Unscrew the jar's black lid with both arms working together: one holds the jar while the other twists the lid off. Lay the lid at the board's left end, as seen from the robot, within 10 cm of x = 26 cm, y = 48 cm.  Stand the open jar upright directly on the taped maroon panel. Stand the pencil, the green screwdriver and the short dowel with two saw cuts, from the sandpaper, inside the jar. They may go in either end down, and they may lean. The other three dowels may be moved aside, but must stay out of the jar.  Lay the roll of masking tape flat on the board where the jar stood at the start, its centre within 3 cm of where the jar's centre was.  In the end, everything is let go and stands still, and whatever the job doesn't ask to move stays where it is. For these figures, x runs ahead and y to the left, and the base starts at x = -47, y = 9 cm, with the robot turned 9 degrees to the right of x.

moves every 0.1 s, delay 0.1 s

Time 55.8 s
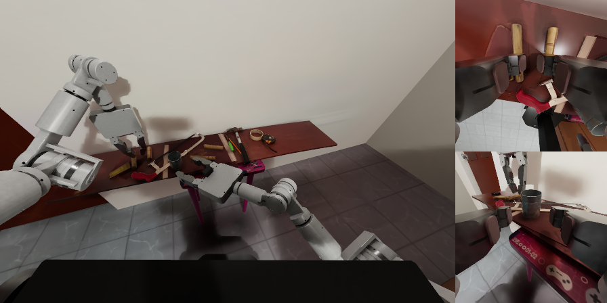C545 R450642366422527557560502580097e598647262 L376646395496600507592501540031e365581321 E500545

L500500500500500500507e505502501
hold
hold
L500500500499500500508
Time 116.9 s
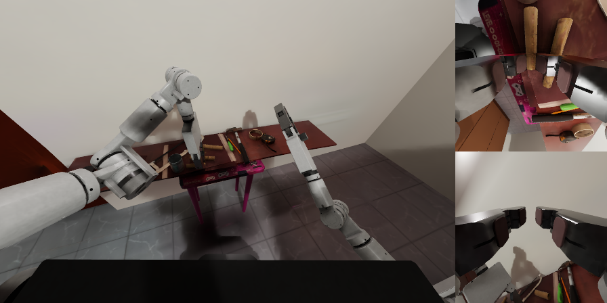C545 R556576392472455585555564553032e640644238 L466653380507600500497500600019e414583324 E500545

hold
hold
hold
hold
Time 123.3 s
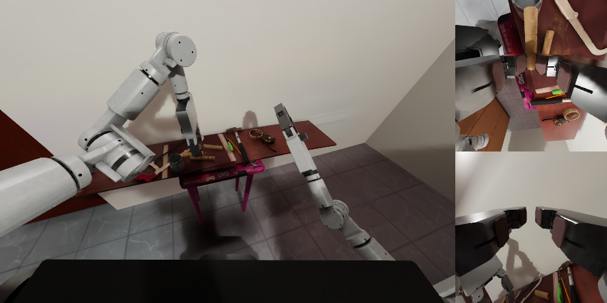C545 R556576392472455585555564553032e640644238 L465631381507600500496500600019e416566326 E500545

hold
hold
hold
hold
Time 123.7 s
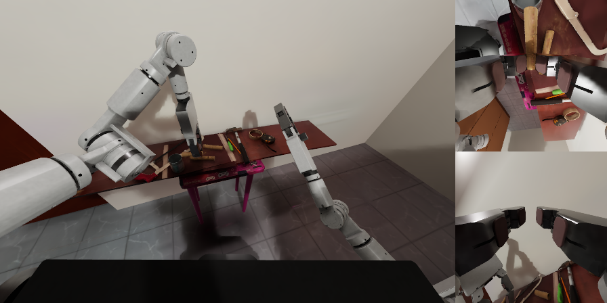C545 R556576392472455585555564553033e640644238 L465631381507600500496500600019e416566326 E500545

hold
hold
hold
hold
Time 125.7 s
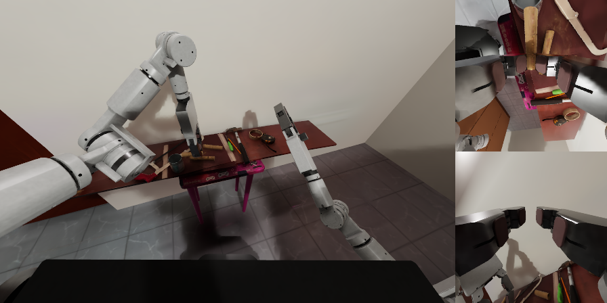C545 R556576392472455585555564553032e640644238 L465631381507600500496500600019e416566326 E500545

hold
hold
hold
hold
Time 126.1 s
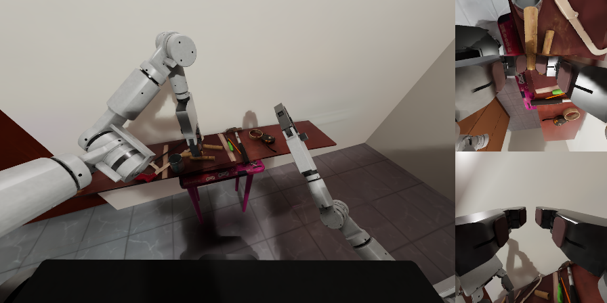C545 R556576392472455585555564553032e640644238 L465631381507600500496500600019e416566326 E500545

hold
hold
hold
hold
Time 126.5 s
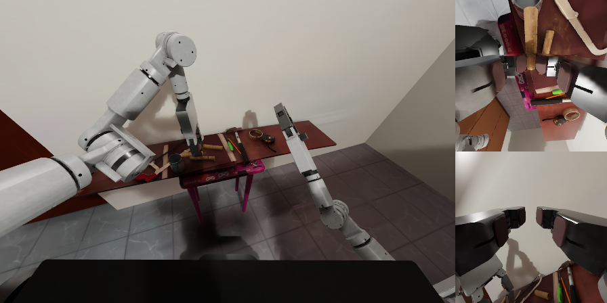C545 R556576392472455585555564553032e640644238 L465631381507600500496500600019e416566326 E500545

hold
hold
hold
hold
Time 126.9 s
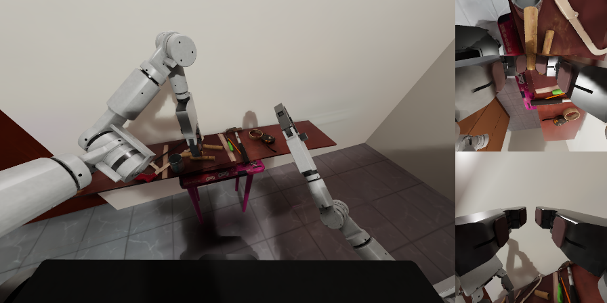C545 R556576392472455585555564553032e640644238 L465631381507600500496500600019e416566326 E500545

hold
hold
hold
hold
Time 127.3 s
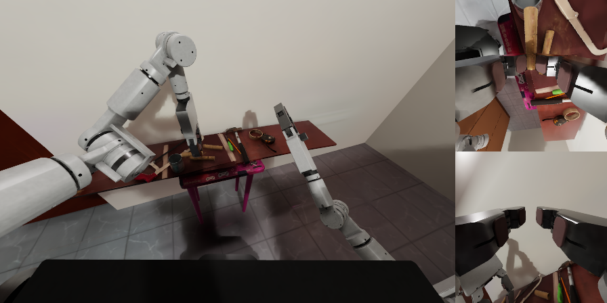C545 R556576392472455585555564553032e640644238 L465631381507600500496500600019e416566326 E500545

hold
hold
hold
hold
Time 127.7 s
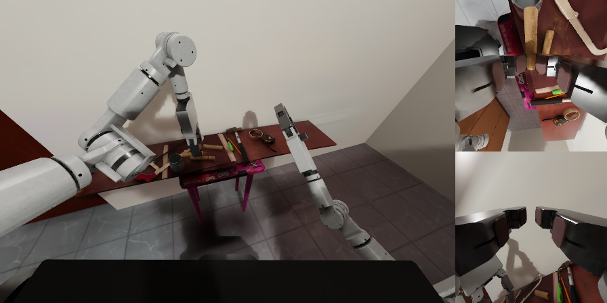C545 R556576392472455585555564553032e640644238 L465631381507600500496500600019e416566326 E500545

hold
hold
hold
hold
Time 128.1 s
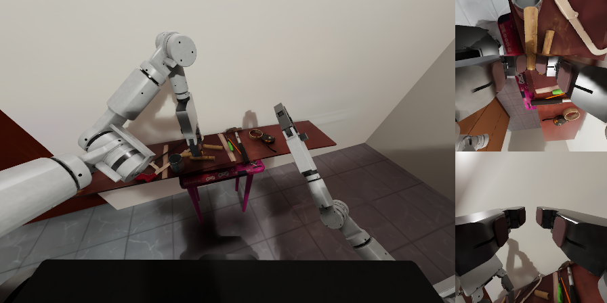C545 R556576392472455585555564553033e640644238 L465631381507600500496500600019e416566326 E500545

hold
hold
L501500499500500499500e498502500
L503502495498501496500e495506500
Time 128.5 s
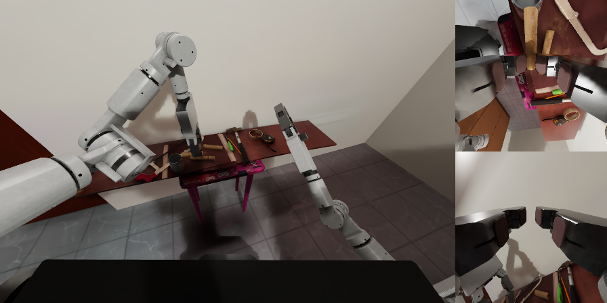C545 R556576392472455585555564553032e640644238 L466631380507600500496500600019e415567326 E500545

L505503491495502492500e493510500
L507504487493502488500e489514500
L509503485492502484500e486519499
L509500485491502481500e484522498
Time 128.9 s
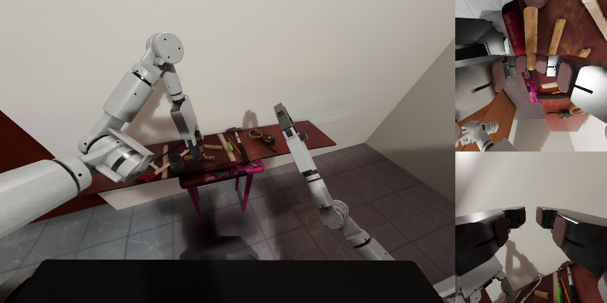C545 R556576392472455585555564553034e640644238 L469632376520598492500508600019e412571326 E500545

L508497486492502478500e482524496
L506493488493501476500e480528495
L502488492494500475500e480529493
L497484497496499473500e480529491
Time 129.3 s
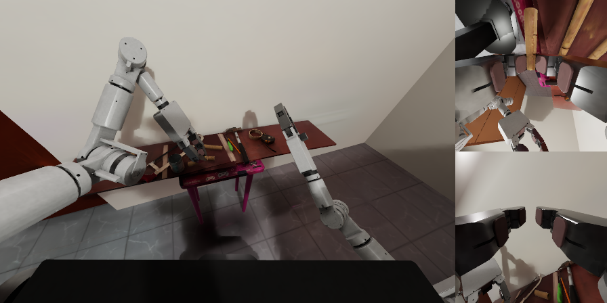C545 R556576392472455585555564553032e640644238 L472630370550584480508518598019e405582324 E500545

L491481501499498473500e480531489
L484479505501496474500e480530487
L477479508503494475500e481529486
L472479510504492476500e483528485
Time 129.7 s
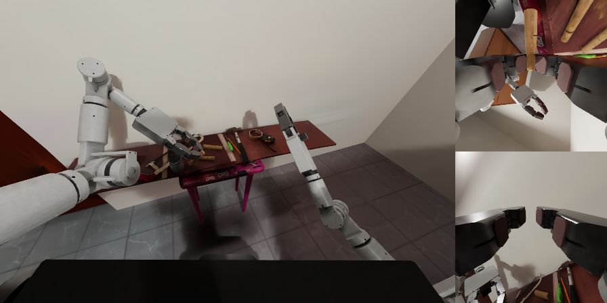C545 R556576392472455585555564553034e640644238 L468621371579559482512515598018e397594320 E500545

L467481511506492478500e484525485
L464483511507491481500e486522486
L464485510507491484500e488520486
L467488508506492487500e490516488
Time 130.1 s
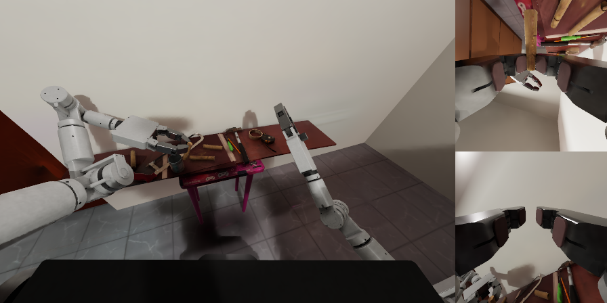C545 R556576392472455585555564553032e640644238 L454613375594533496503503600019e391604314 E500545

L471492506505492491500e492513490
L478494504504494494500e495510492
L487497502503497496500e496505495
L494499501e499502498
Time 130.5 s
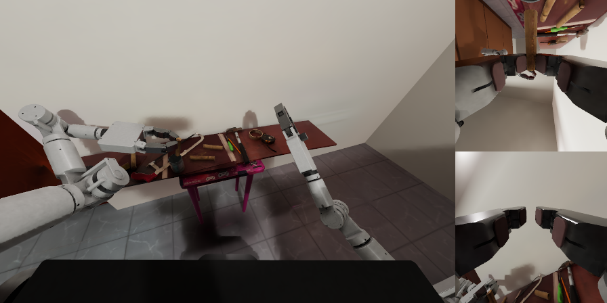C545 R556576392472455585555564553031e640644238 L445610377597521506494497600018e388609311 E500545

hold
hold
hold
hold
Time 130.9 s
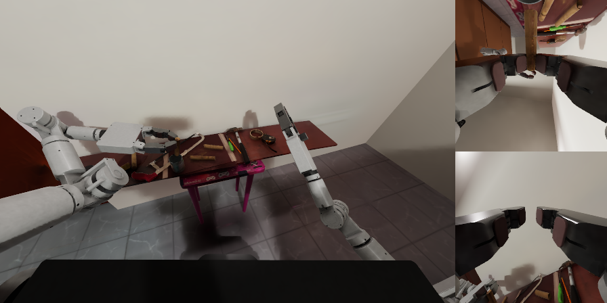C545 R556576392472455585555564553033e640644238 L443610378598520507494496600019e387609310 E500545

hold
hold
hold
hold
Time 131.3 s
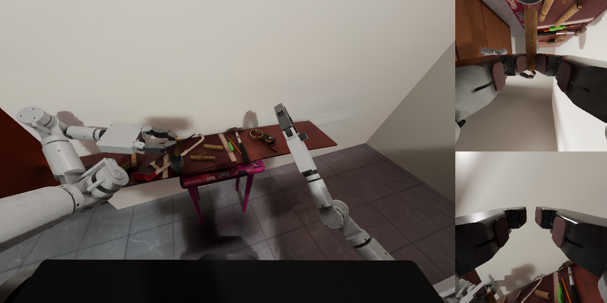C545 R556576392472455585555564553030e640644238 L443610378598520507494496600019e387609310 E500545

hold
hold
hold
hold
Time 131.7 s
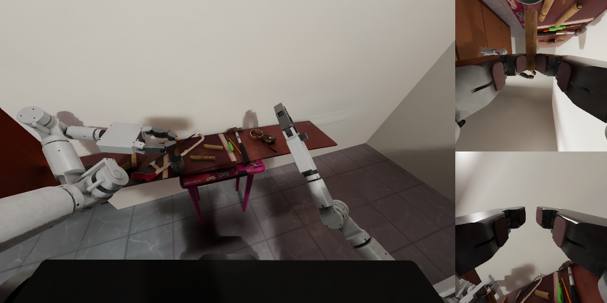C545 R556576392472455585555564553034e640644238 L443610378598520507494496600019e387609310 E500545

hold
hold
hold
hold
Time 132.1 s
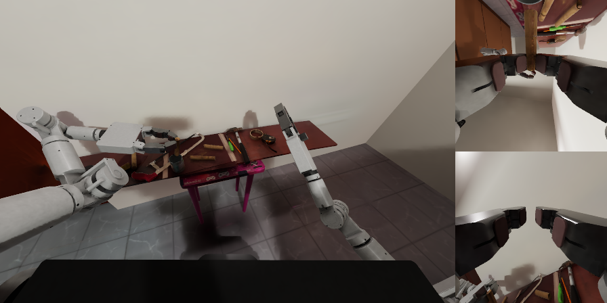C545 R556576392472455585555564553032e640644238 L443610378598520507494496600019e387609310 E500545

hold
hold
hold
hold
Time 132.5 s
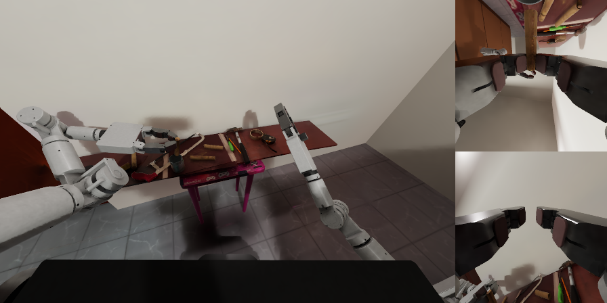C545 R556576392472455585555564553034e640644238 L443610378598520507494496600019e387609310 E500545

hold
hold
hold
hold
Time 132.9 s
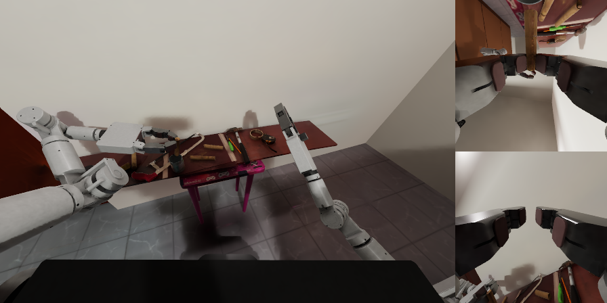C545 R556576392472455585555564553032e640644238 L443610378598520507494496600019e387609310 E500545

hold
hold
hold
hold
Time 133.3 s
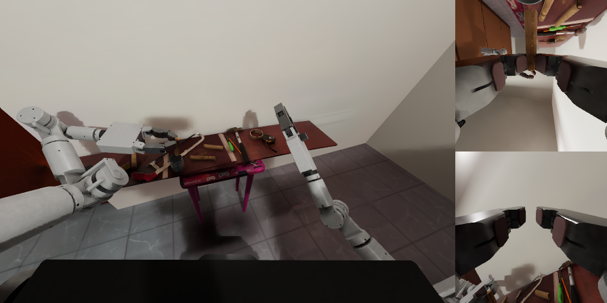C545 R556576392472455585555564553034e640644238 L443610378598520507494496600019e387609310 E500545

hold
hold
hold
hold
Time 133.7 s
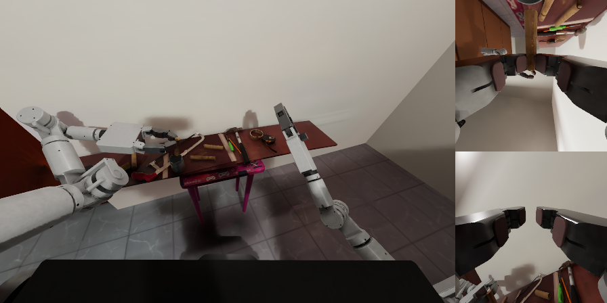C545 R556576392472455585555564553031e640644238 L443610378598520507494496600019e387609310 E500545

hold
hold
hold
hold
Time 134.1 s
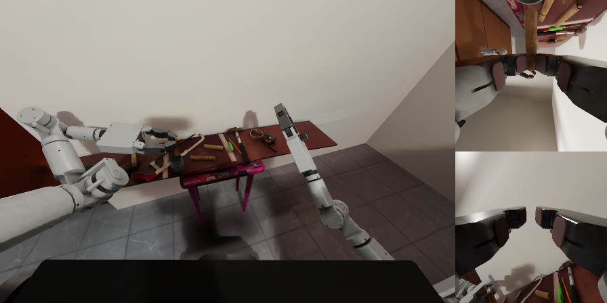C545 R556576392472455585555564553033e640644238 L443610378598520507494496600019e387609310 E500545

hold
hold
hold
hold
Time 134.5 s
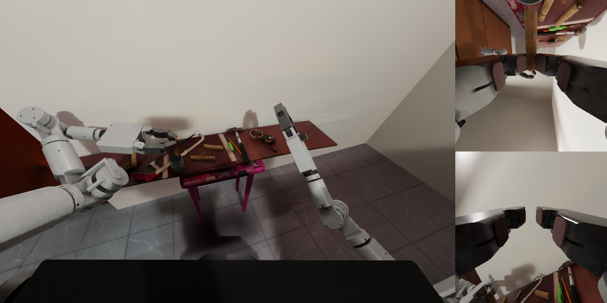C545 R556576392472455585555564553032e640644238 L443610378598520507494496600019e387609310 E500545

hold
hold
hold
hold
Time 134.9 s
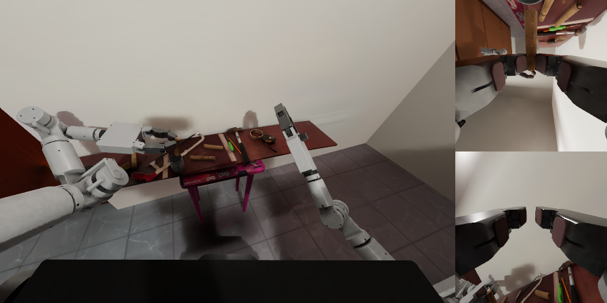C545 R556576392472455585555564553032e640644238 L443610378598520507494496600019e387609310 E500545

hold
hold
hold
hold
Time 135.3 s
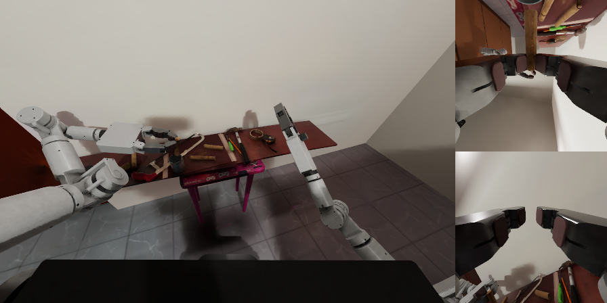C545 R556576392472455585555564553032e640644238 L443610378598520507494496600019e387609310 E500545

hold
hold
hold
hold
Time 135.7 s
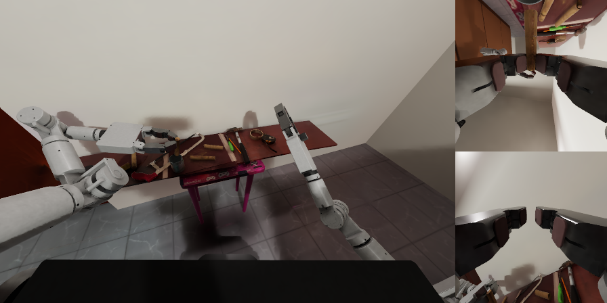C545 R556576392472455585555564553032e640644238 L443610378598520507494496600019e387609310 E500545

hold
hold
hold
hold
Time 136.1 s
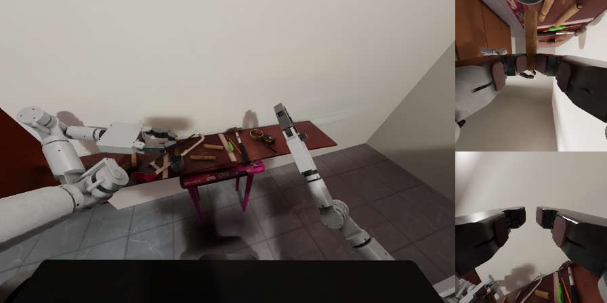C545 R556576392472455585555564553033e640644238 L443610378598520507494496600019e387609310 E500545

hold
hold
hold
hold
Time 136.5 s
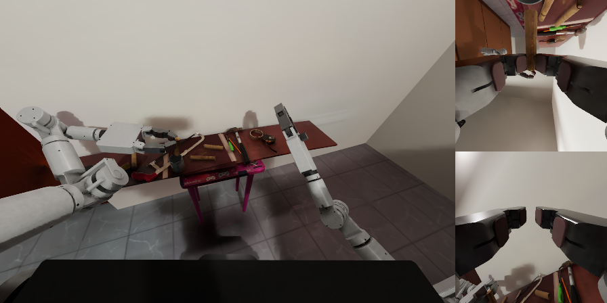C545 R556576392472455585555564553032e640644238 L443610378598520507494496600019e387609310 E500545

hold
hold
hold
hold
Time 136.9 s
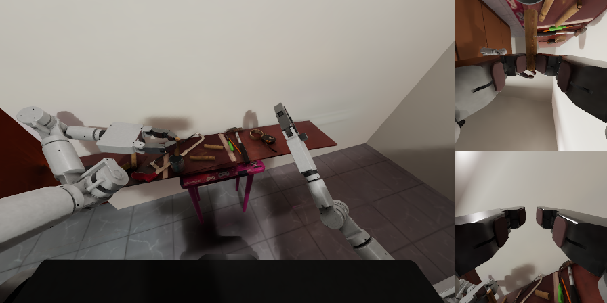C545 R556576392472455585555564553034e640644238 L443610378598520507494496600019e387609310 E500545

hold
hold
hold
hold
